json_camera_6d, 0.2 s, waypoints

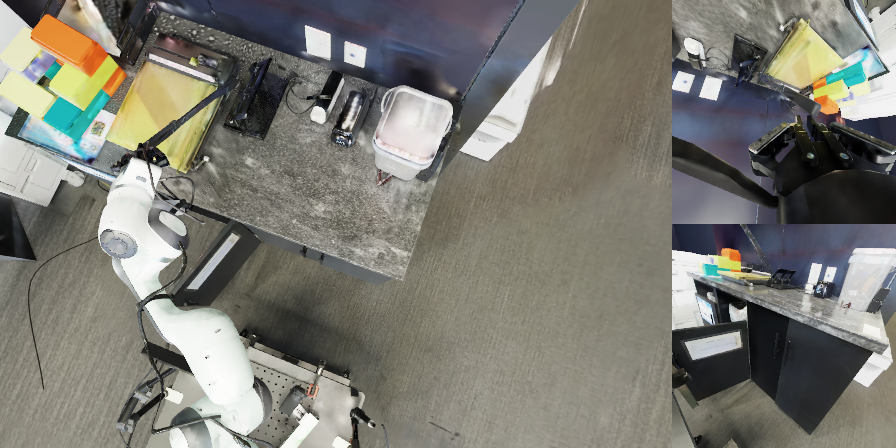R -472 -188 1109, -16 -66 73, -97 23 -1, 13. Camera 1833, 0 -18 -98
{"arm": {"position": [-0.472, -0.188, 1.109], "rotation": [0.160, 0.715, 0.681, -0.974, 0.226, -0.008], "gripper": 0.013}}

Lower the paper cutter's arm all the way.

{"arm": {"position": [-0.475, -0.187, 1.107], "rotation": [0.165, 0.712, 0.682, -0.974, 0.227, -0.001], "gripper": 0.013}}
